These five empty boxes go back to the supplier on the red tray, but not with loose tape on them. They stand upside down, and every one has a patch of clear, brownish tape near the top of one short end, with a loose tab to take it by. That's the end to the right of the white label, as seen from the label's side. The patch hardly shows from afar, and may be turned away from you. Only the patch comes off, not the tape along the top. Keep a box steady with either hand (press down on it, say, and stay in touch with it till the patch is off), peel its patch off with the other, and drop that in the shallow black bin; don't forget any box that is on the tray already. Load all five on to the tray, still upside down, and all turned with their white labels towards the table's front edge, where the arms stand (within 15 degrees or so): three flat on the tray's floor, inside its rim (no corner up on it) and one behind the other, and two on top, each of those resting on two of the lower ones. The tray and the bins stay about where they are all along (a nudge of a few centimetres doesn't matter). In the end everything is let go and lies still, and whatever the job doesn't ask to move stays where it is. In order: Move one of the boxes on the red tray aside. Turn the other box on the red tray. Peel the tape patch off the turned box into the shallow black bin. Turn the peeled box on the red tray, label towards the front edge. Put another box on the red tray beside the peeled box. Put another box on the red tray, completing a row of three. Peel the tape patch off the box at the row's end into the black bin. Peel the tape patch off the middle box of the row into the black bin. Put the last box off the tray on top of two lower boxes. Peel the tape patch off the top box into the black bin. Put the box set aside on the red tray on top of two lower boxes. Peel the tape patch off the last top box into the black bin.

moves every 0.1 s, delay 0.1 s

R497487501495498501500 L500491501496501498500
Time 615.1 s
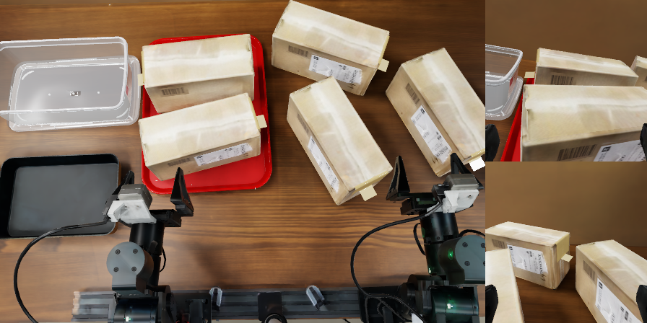C573 R584677304497499600600499503095 L461682301504509600598481498095

R495473502491495502500 L500482501493502497500
R487468505489493503500 L499473503491503495500
R478470507490491504500 L500465504493505494500
R468488511487490505476 L501476506492506493500
R464499513486492506476 L503486507491507492500
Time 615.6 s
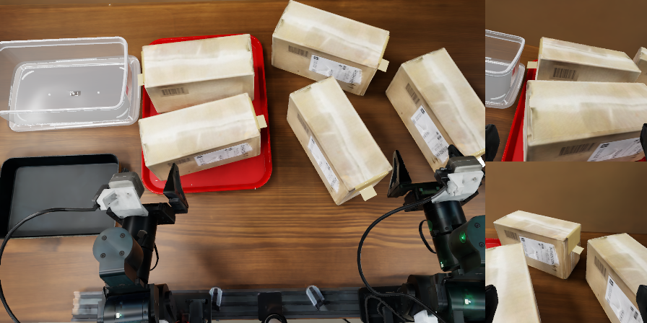C573 R579671306489516598599502511089 L459679302505523597597476500095

R472500512488496506489 L504491506493507493500
R474499513488498506500 L503492507493507493500
R472497515488498506500 L502491508492507493500
R474495514490498506500 L502490508494506494500
R472496513488497507500 L502490509494506494476
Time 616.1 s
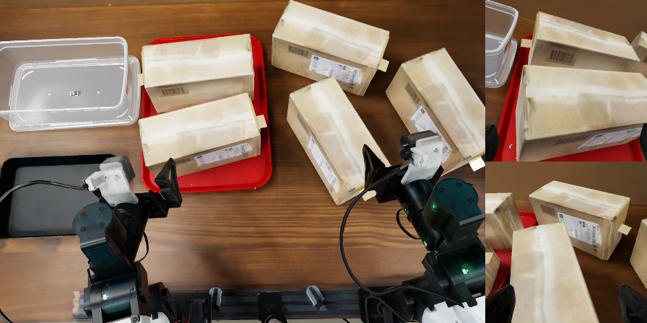C573 R564675311475535590597509523072 L458680304513538592594466500095

R468496513487496507500 L501490509493506495476
R469494513489495507500 L500489509494506496489
R466496513488495508500 L499489510494506496500
R462497514486493508500 L498489510493507495500
R466493511489494508500 L499488510495506496500
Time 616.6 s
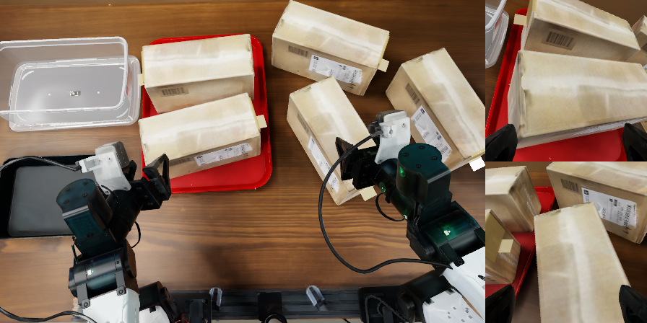C573 R552679316468552579595518527072 L457682306521550584591458502072

R464494511488493509500 L499488510496507496500
R460496511486492509500 L499489511494507496500
R465495510488493509500 L498488510496506497500
R463496510487492509500 L497489511496506497500
R459496511485490509500 L497490511494506496500
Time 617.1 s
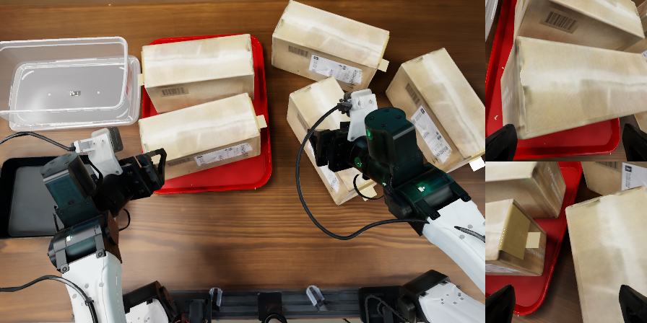C573 R540682320458564564591529530072 L457684309531560574587450505072

R464495509488492508500 L497488512497505497500
R462497508487491509500 L496490512496506496500
R459497509484490509500 L496490511493506495500
R453499513482489510500 L495491515492507495500
R454500511482489510500 L496492515493507495500
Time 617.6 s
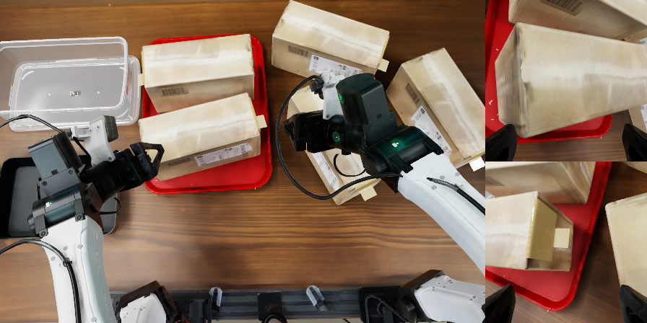C573 R528684325449573545586541532072 L456684311540569561582444510072

R463497507486491509500 L496491513497506497500
R468494506489493509500 L496492512498505497500
R471494505490493508500 L496493510499504497500
R473495505490494507500 L496495510499504497500
R476497503491494506500 L497495509499504498500
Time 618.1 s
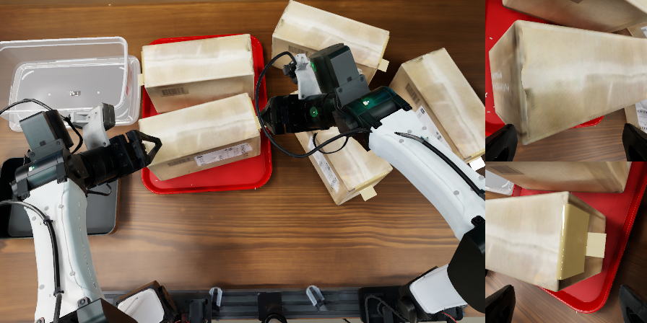C573 R517686329441576526580552531072 L455685313547573550579441512072

R479496502493495506500 L497494509500503498500
R481496502494496505500 L497493509501503499500
R483496502494496505500 L497494508501503498500
R483497502494497504500 L497494509501502498500
R483498502495497504500 L497495509500502498500
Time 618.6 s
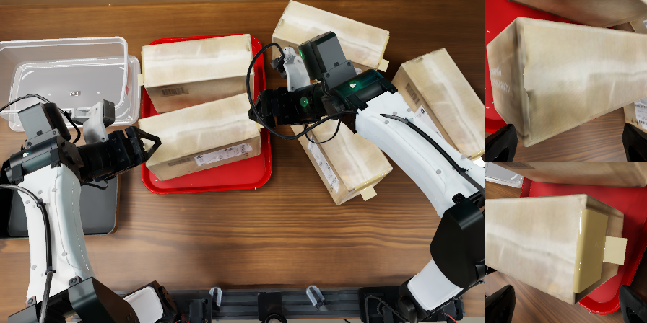C573 R512686331437576517577557530072 L455686314550574545578439514072

R484498502495497504500 L497494508
R488497501496497504500 L498494507
R490497500497498503500 L498493506503502499500
R492496500498499503500 L498493506503501499500
R492496501499499503500 L498493507503501499500
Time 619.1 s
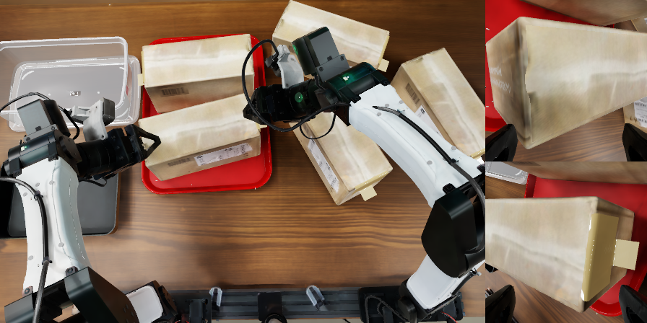C573 R510686331436575513575559529072 L454687314551575542578439514072

R493497500 L498493507503501500500
R493497500 L498495505
R493497501 L499497503
R495498501 L499499502
R497499500
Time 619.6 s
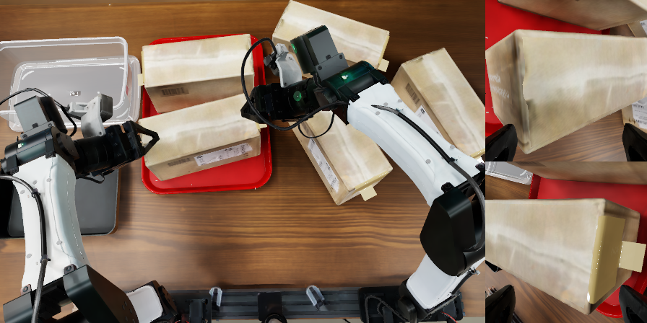C573 R508686331434574512574561529072 L454685316552574544578438512072

hold
hold
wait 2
R498513505500500499500 L500514505
R495526509500501498500 L499528510499501500500
R495534509499501497500 L501536509497501500500
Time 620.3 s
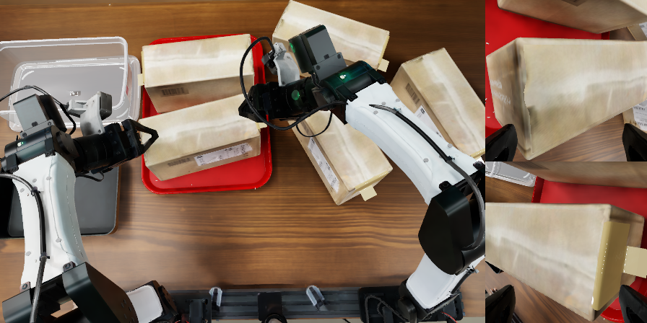C573 R507686333433573513573562530072 L453686318551573546578439510072

R499540503498501497500 L505544499494501498500
R505543498497502497500 L506544495495500499500
R501531496498502496500 L512530494496500500500
R494517497499502496500 L518516494497500501500
R486503491499499500500 L524504496499502497500
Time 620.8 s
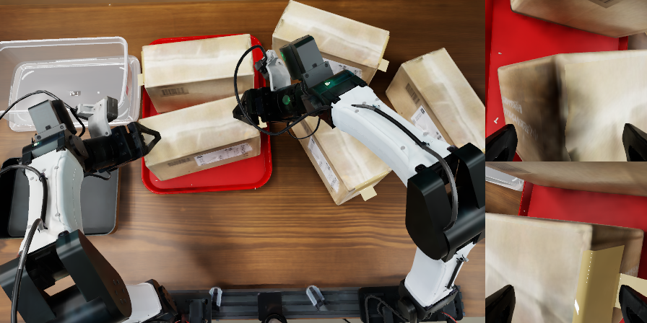C573 R503697335432573513572562530072 L452698321551573545579439510072

R483496485498496503500 L527499496499503494500
R483493482497494505500 L527494495500504491500
R479490476496491508500 L533490494501506488500
R482476478497492507500 L530476495502505490500
R486463480497494505500 L527462496503505492500
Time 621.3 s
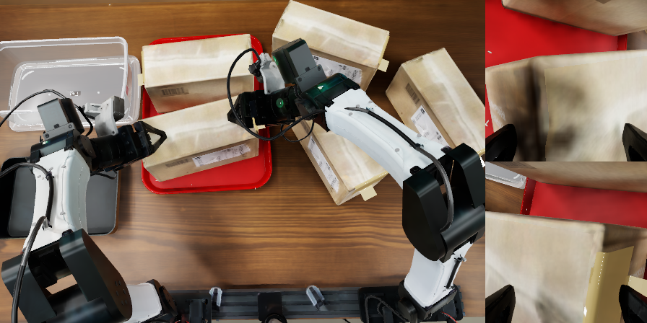C573 R501697334433573513573562530072 L455698322552573544578438511072

R489449474498494507500 L531448493504506492500
R490438472501494509500 L535440492507507492500
R497447461501495509500 L541456481506507491500
R502459455501495510500 L546474471504507489500
R505475449499495509500 L548488465500507488500
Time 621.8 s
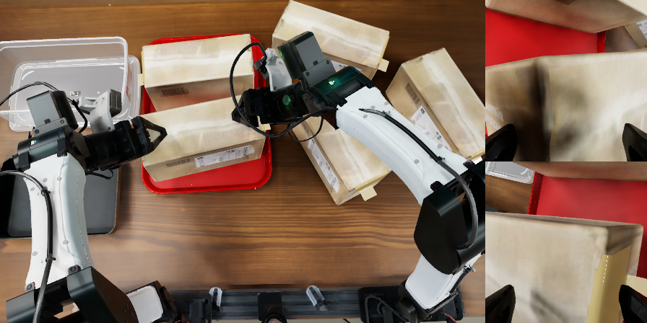C573 R505687329434574513574561528072 L458684318551573545579439509072

R507487445497494508500 L551497459497508487500
R507489444496494509500 L551498459497508487500
R508486443497494509500 L551497458498508487500
R508484443497494510500 L550496458498508486500
R508485443496494510500 L549496459497507486500
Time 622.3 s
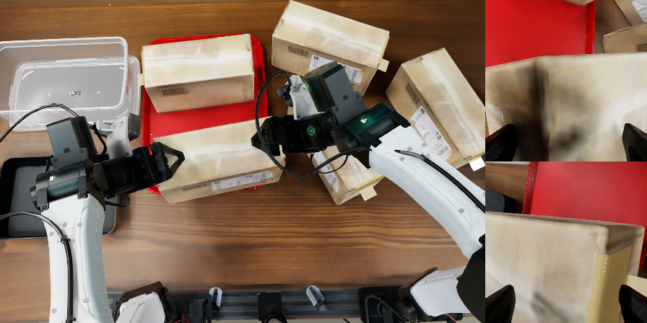C573 R514686315435574515575561526072 L467684305552573543579439507072

R508487443495494510500 L548497459497507486500
R502488453495493510500 L541497467497507486500
R502488452495493510500 L541497465496507486500
R505489449495493510500 L544497462495507486500
R509489443495493510500 L547497456495507486500
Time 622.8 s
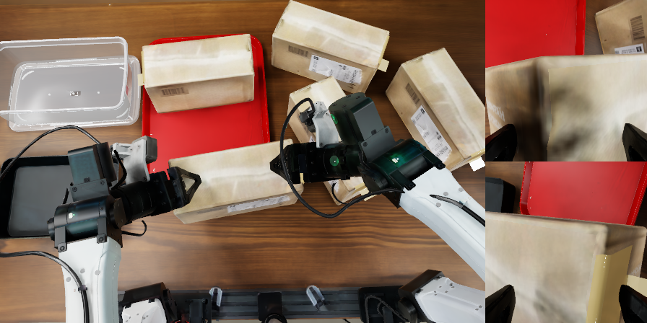C573 R523685302435574518576561524072 L475684294553574542579439506072

R509492444496494510500 L545499457496507486500
R510497445496494510500 L544504458496507486500
R507501450495494509500 L540506463495507487500
R504512460496494508500 L533516470496506489500
R503523469498496507500 L527527475497506491500
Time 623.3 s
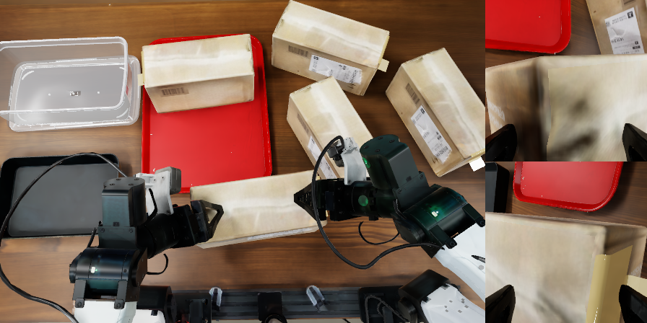C573 R532686288435573522576561522072 L485685281554573542580439502072

R502527473497496506500 L523531476496506493500
R500525478497496505500 L520528480496506493500
R498522484497496504500 L516524486498506494500
R497520486496496503500 L514521488498506494500
R498514488496497502500 L510514490497504495500
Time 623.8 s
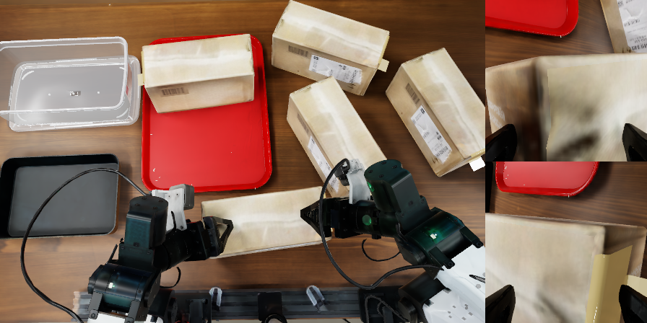C573 R536696283436573523577561521072 L488697277555573541580440500072

R500509490497498501500 L507509492496502497500
R503505493498499500500 L503505495497501498500
R505503496499500500500 L501503496498500499500
R506502497500501499500 L499502497498500500500
R508499496499500500500 L495498496
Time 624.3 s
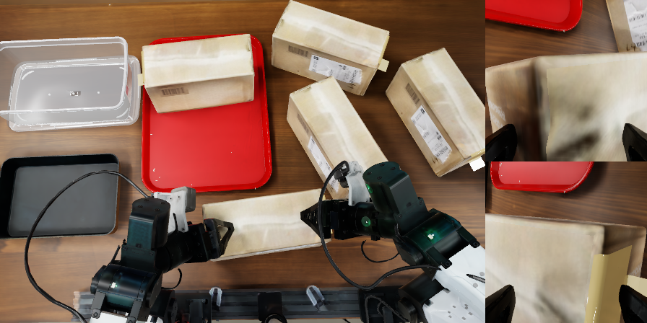C573 R536698283436574522577560520072 L488698276555573539580439501072

R511495496498498500500 L491494496498501498500
R509494498 L494493499
R504493501503497501500 L500495501503504499500
R502496501503498501500 L503497499503504500500
R503498500
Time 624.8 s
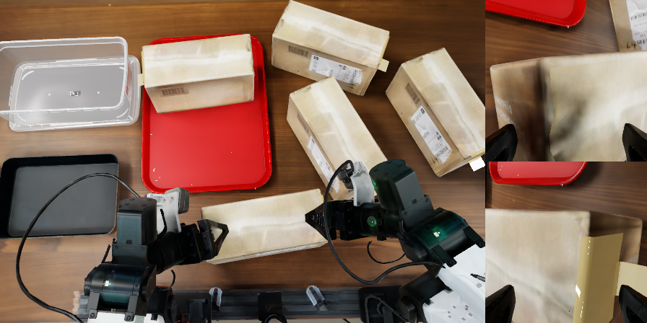C573 R538697281436574519577561518072 L486697275556574537579438503072

R504498501
R504499501
R503499501
hold
hold
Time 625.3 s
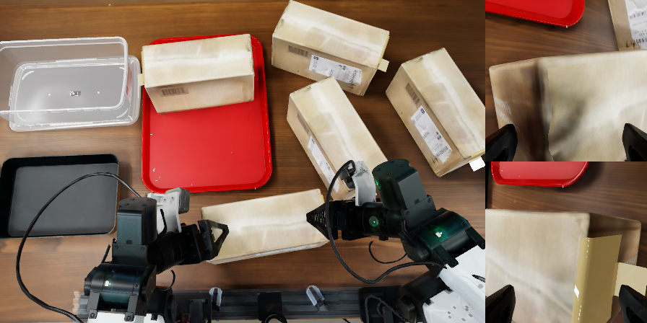C573 R539697281436574520576561520072 L486697275557573538579438502072

hold
hold
hold
hold
R499490502 L497490507
R499478505499502500500 L493480514
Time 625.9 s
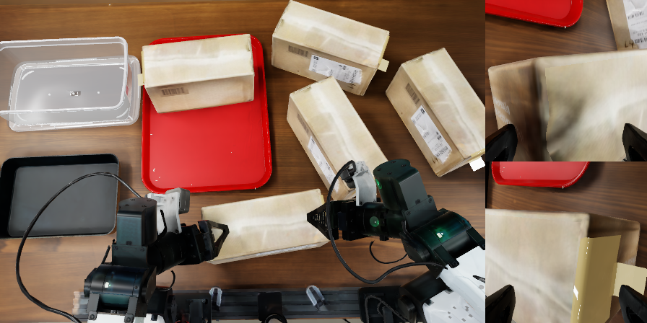C573 R539697281436574519577561520072 L486696275557573538579438501072

R493464517500503503500 L489473527
R490458527501504504500 L486473535
R487469534501505504484 L485481538
R486481537500505504484 L485490538
R485489539500505505493 L486496537502503499500
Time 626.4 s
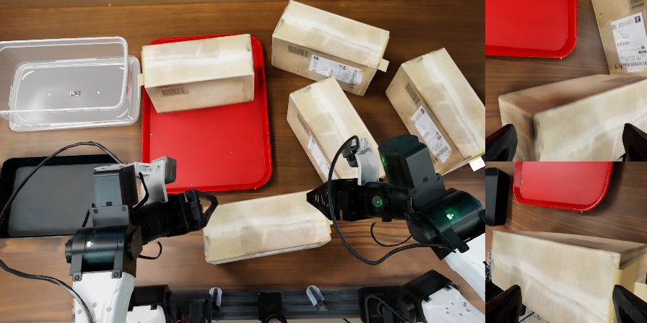C573 R536684290434572523575563520060 L481686287555574538580439504072

R488491530500504504500 L490497529503502499500
R488495530500504504500 L489497529503502499500
R486499535500504504500 L486496533
R485502541500505504500 L483497540
R489503528499504503500 L488499527
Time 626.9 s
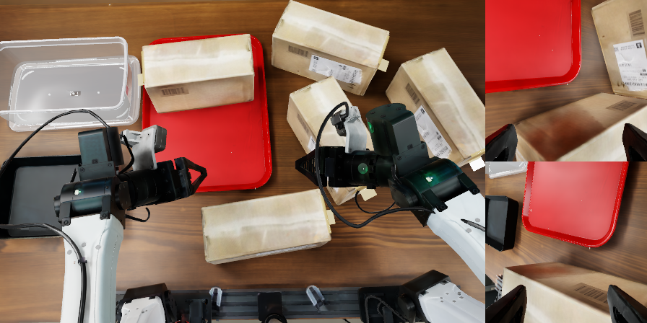C573 R531682304432568527573565518056 L476685301556574537580440502072

R490502528499504504500 L488499527
R488500535500504504500 L486498531
R485501543500505504500 L482498539
R489503529499504503500 L486500528
R489503529499504503500 L487500527500500498500
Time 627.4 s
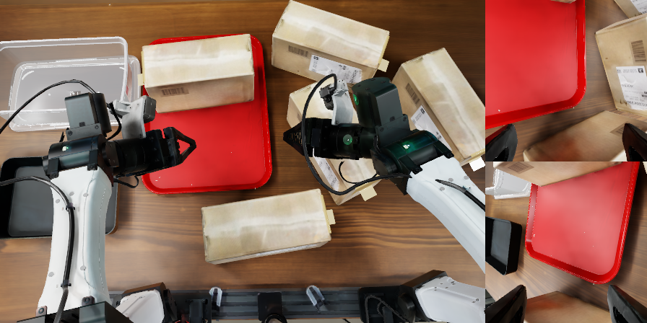C573 R526684318431565531572568517056 L471684314556574537580440501072

R487502534499505504500 L485500529
R484502543500505504500 L482501535498499498500
R490504530498505503500 L487504522497499497500
R490503530499505503500 L486503524498499498500
R488501536500505504500 L484501529
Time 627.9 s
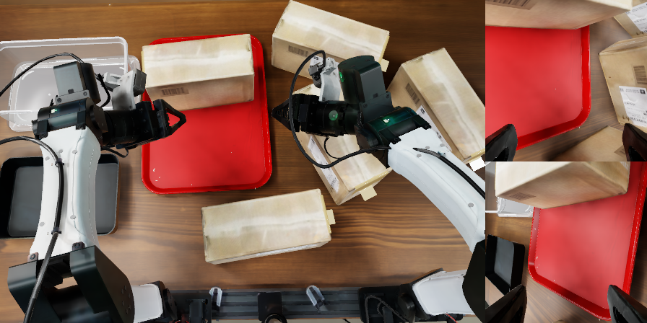C573 R521685330430563534570570515056 L466683326556575537580440500072

R485501544501505505500 L480501539
R490504530499504503500 L485504525498499497500
R490505529498504503500 L485505525498500497500
R487502535499505504500 L484502529499500497500
R484502543500505505500 L480502539
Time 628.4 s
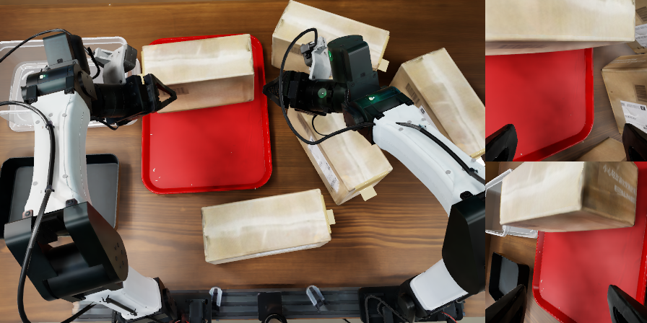C573 R517685344428559538567573515056 L461681338556575536580440500072

R490505530499504503500 L485505525
R491505528499504503500 L485508523498499498500
R491503529499504504500 L486508522498499497500
R490503531500504504500 L484510525
R491505526499504503500 L485512520498499497500
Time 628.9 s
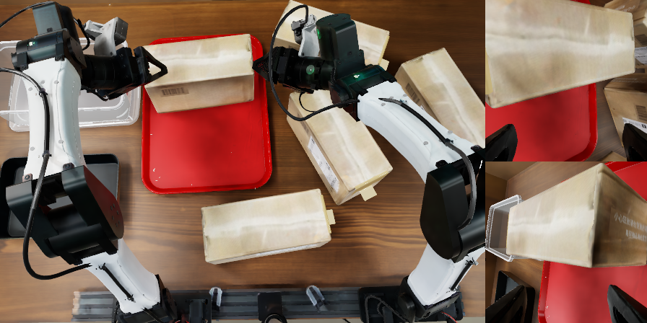C573 R512684356427555541565575514056 L457680351556574537580440499072

R492506521498504503500 L487511516498499497500
R493504518499503502500 L489511513498499498500
R494504516499503502500 L490512511498499497500
R495504515499503502500 L490513509498499497500
R496505514498503502500 L490514508497498497500
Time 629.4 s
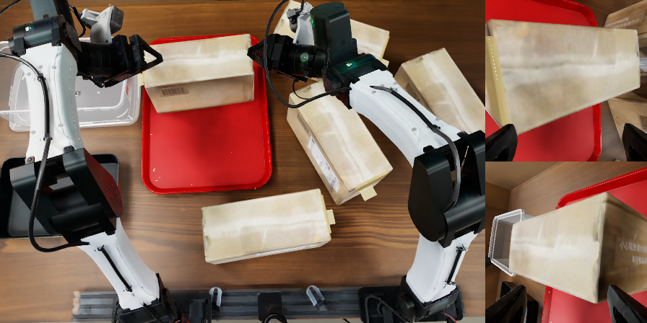C573 R510684363427553543563577514056 L454681357556574537580440498072

R496506514498503502500 L491514507497498497500
R496505514499503502500 L491514507497498497500
R496506512498503501500 L491514506497498497500
R497506509 L491513504497498497500
R498507507 L492512501497498497500
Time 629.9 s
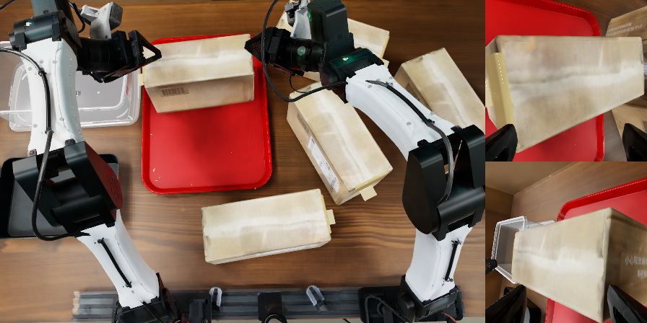C573 R508684366426551544562577513056 L453682360556574537580440498072

R499508505 L493511500497498497500
R499509505 L493510500497499497500
R499509505 L493510500497499497500
R499510504 L493511500498498497500
R500509503 L494511500498499498500
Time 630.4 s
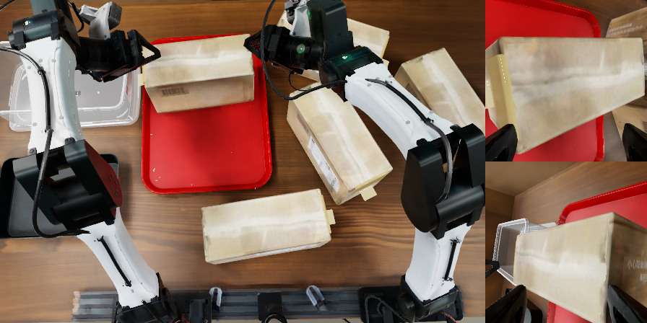C573 R508684367426551544561578513056 L452683360557574536580439499072

R500505503 L498508499
R500501502 L501507498
L501505498
L501503498
L501503498
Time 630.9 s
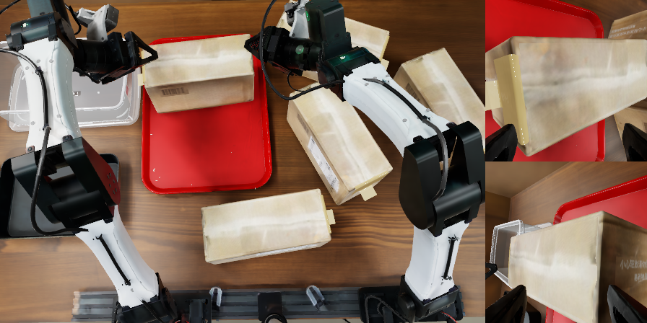C573 R508686368427552545562578510056 L451685360557573536579438500072

L500502499
hold
hold
hold
R496510505500499501500 L499513507
R493520509500498501500 L498527513
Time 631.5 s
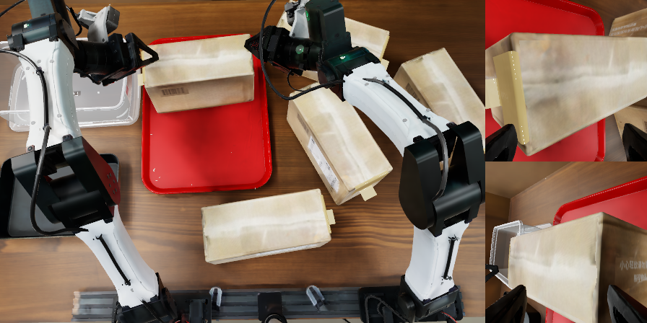C573 R508686368427552545562578510056 L451685360558573536579438500072

R493526509 L498531514499500501500
R495536500496498499500 L501532505
R497538494496498499500 L503528500
R498533492497498499500 L503520498
R494526491496498499500 L508508498500500501500
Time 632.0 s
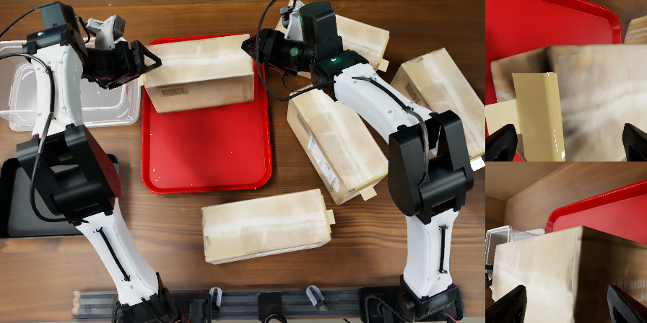C573 R507694372427551546561578511056 L450698363558574535578438501072

R487516492497498499500 L513497501502500502500
R479506486498495501500 L521491501502501499500
R472497481499492503500 L530489500501503497500
R473494478499490505500 L535486499501505494500
R469493473498488506500 L541483499501507492500
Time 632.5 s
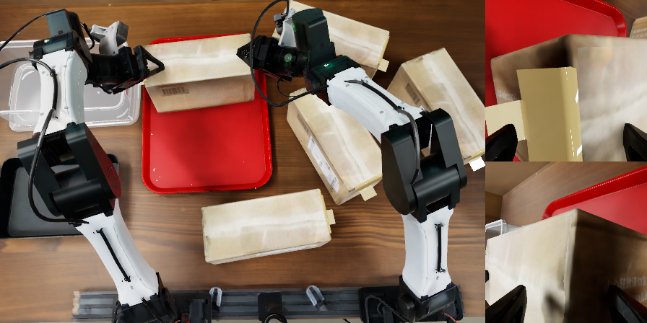C573 R504698371427552544562578511056 L452701364559573536577437501072

R474478475498489505500 L532467500502505495500
R476462478499490505500 L528451501503504496500
R475439477499489506500 L527430502505503496500
R474419476501487507500 L527415504507502496500
R474424477504488509500 L526430505508502496500
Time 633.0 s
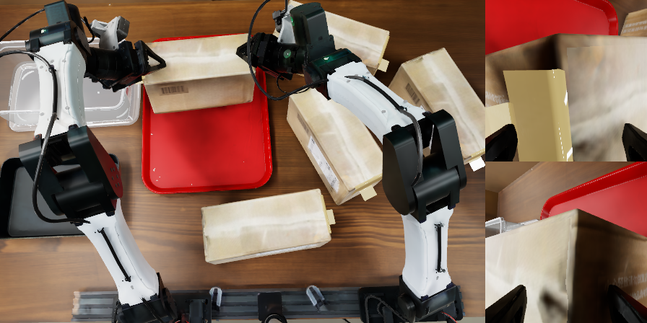C573 R504694370428557541564577506056 L453693362559574532577437504072

R474437478507488510500 L526451506508503496500
R475442475504486508500 L527451498504500495500
R474439474500485507500 L527436494501498495500
R474438475502481508500 L527435486503491495500
R473449476504478509500 L526445480505486496500
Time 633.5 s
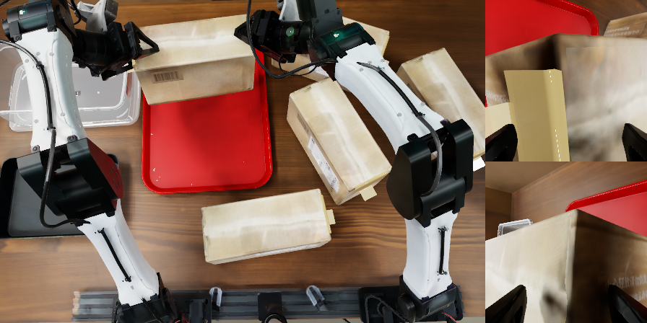C573 R503676370427555540563578508056 L453677361556575536578438508072

R474473472502475508500 L530466463501481495500
R473489472500473507500 L531473455499479495500
R474496472499476506500 L530477465499485495500
R471497472499476507500 L529481466500484495500
R470496469499475507500 L527485465503481495500
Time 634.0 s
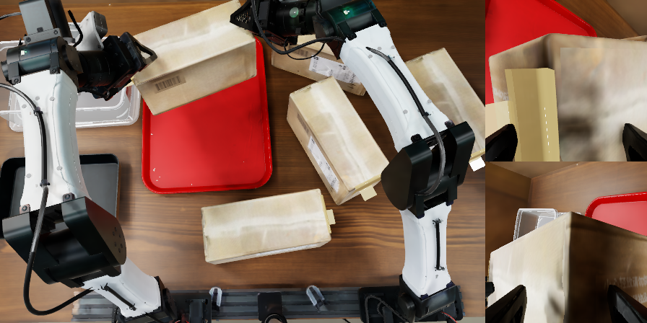C573 R502666369421552531559578520056 L454670349543575550575439527072

R468510468498475507500 L529495460502480495500
R467521467498475508500 L527501462503480496500
R469521467497478508500 L523502474503485495500
R470529466495479507500 L521510479502487495500
R471539464494480506500 L518516483504488496500
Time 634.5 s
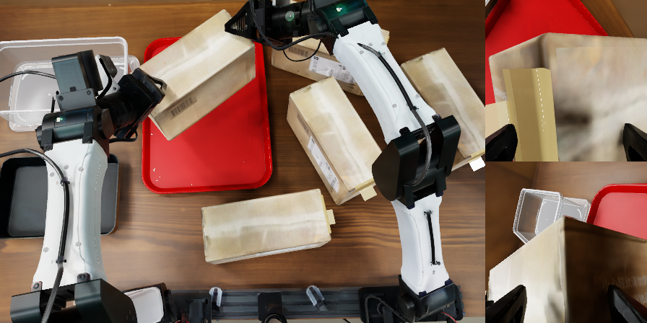C573 R498671368416551520555578530056 L459676335528575560566440545072

R471546463493480505500 L518522481504487497500
R472535463493482505500 L515510487503491497500
R476536468493485504500 L513509488504492497500
R480537473495487503500 L512511490506493499500
R484545475494488502500 L514517486506492499500
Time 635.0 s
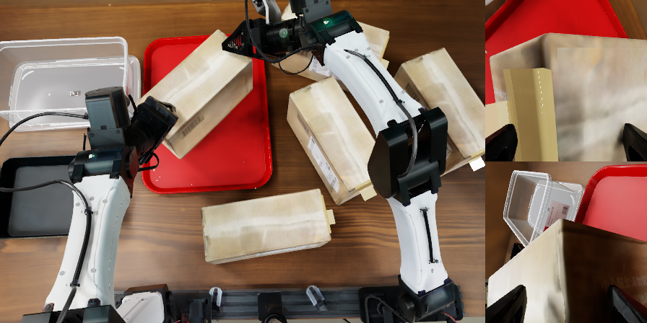C573 R496684366415551514552578534056 L462689328519575563559440553072

R488549478493490501500 L514522489503496499500
R491545480493492501500 L511521493502499498500
R493534481494494501500 L509514497501500499500
R494516485497495502500 L504504499501499500500
R495503489499496502500 L499497500501497501500
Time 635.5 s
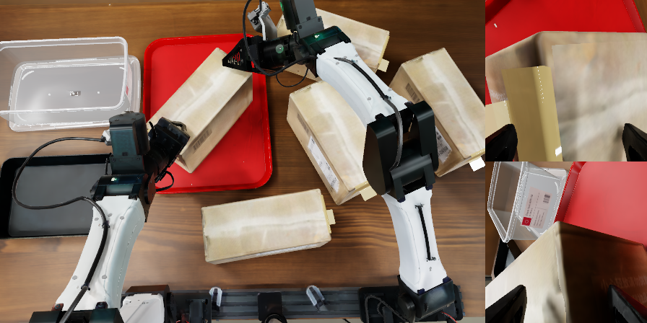C573 R495697366415552511552578534056 L465700324518575564557439555072

R499501492498497501500 L495492500503496502500
R502501495498498500500 L493490499503496503500
R503501496 L493490498503496502500
R503499499 L493489498503497502500
R502498501500498501500 L493488498502497501500
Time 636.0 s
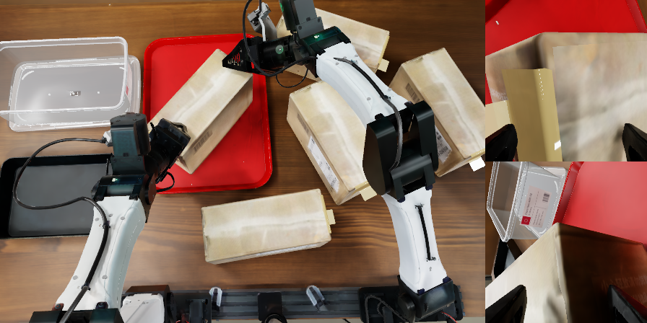C573 R495697365416553510553578533056 L465700323518575564557439555072

R502498503502498502500 L493488498502498501500
R504500504 L493485499503498501500
R506501505 L494483501504499501500
R506502504 L494483502505499501500
R505503501 L496483504505499501500
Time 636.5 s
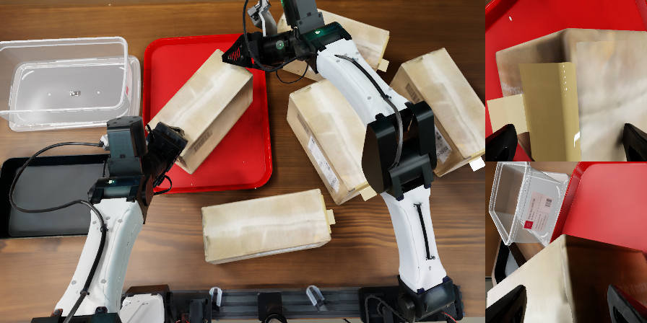C573 R496695368415552511552578535056 L464701321517577562556441558072

R503503498499497501500 L496483504505499501500
R502503497499497501500 L497483505505499502500
R501503497500497501500 L497483505506499502500
R501503497500497501500 L497485505505499502500
R502503497 L497489505504499501500
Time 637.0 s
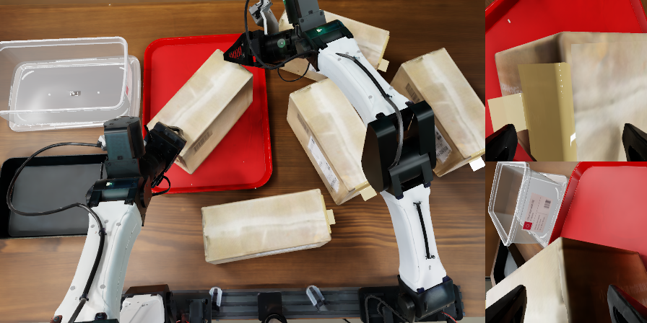C573 R496695368415552511552578535056 L464699321518576563556440556072

R502503498 L498493504
L498497502
L498498502
R499501499 L498499501
R499501499
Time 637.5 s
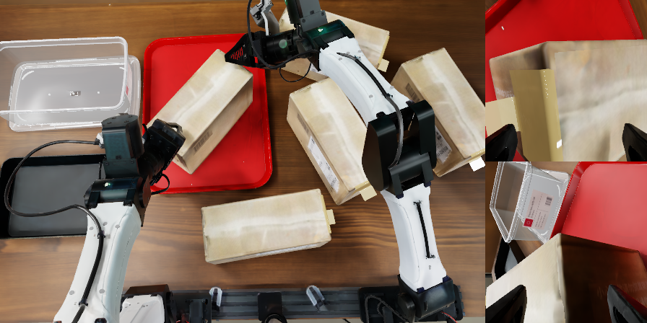C573 R497696368415551510551578536056 L463697322517574565556439555072

hold
hold
hold
R497482497501501498500 L498481503504501497500
R494464495503502497500 L497463505508503493500
R492448495506504496500 L496453501510505489500
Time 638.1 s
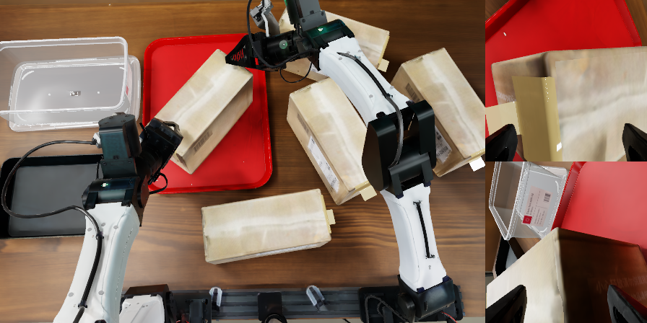C573 R497696367415553508552578534056 L461694323516573567555437555072

R491436494507505495500 L500456495509508485500
R483442483507506493460 L503477489507510484500
R477448477509506494460 L505491487506512483500
R474463468507508492465 L506512485505512482500
R474479463504509491483 L506529483504513480500
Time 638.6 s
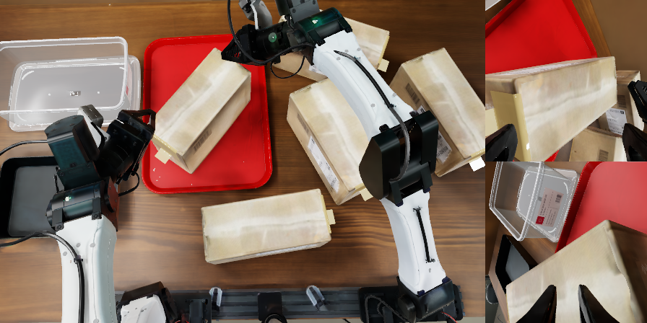C573 R492683361420559512559572535010 L455679322527559576546423543072

R482490470502509491500 L510536481501512482500
R485497473502510491500 L511538481501513481462
R485499474503511491500 L510537482503513481462
R486497475503511492500 L509537481503512481483
R482493471504511492500 L512541481503512481500
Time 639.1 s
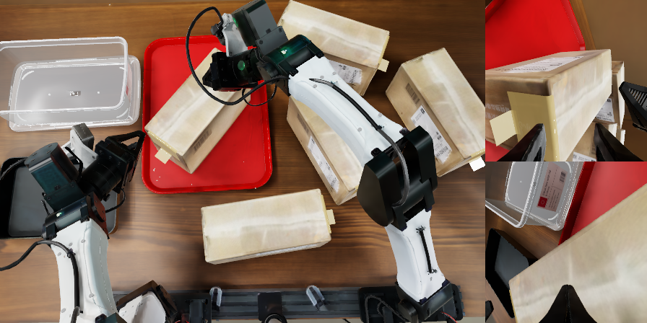C573 R481686348429568516569564533000 L451689318542546578535412533034

R484492473504510493500 L514540483504511482500
R487491477505510493500 L516540483503510483500
R495487487504509496500 L517528483500508486500
R498487491504509497500 L517523485499507487500
R498486492504508497500 L515521488501507489500
